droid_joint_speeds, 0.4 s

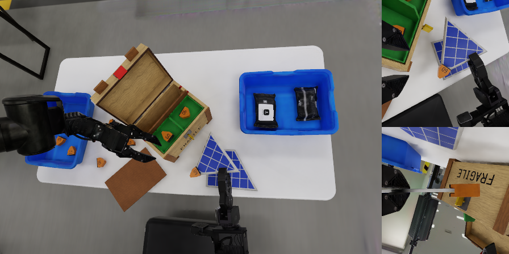R joints 31 -21 26 -101 94 32 -30, 327 -177 113, 99 13 5, -9 31 95, 5. L joints 62 143 40 -106 56 1 -33, 378 39 191, -14 -56 -82, -94 34 -6, 39. Camera 296 -199 855, 23 18 -96, 6 -98 -17

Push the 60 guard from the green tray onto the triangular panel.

[0.00, 0.00, 0.00, 0.00, 0.00, 0.00, 0.00, 1.00, 0.24, 0.25, 0.18, 0.83, -0.33, -0.49, -0.56, 0.63]
